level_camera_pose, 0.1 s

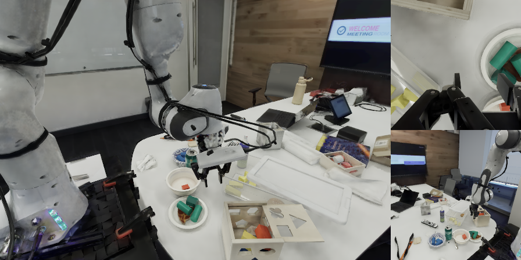R 63 472 513, 12 99 -1, -97 12 -21, 50. Camera 636, 0 46 89, 100 0 0
R516618378512599499403512479050

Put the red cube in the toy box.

R506620386507600500404506474050
